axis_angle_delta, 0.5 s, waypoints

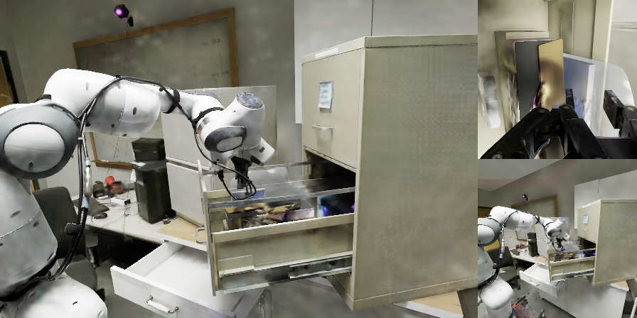R 580 -66 363, 42 41 -81, 59 55 59, 34. Camera -174 -568 662, 81 54 -24, 54 -84 -6

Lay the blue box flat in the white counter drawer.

position: 5.8 4.5 -6.0; rotation: 0.59 -0.81 0.03 4.9; gripper: 3.4
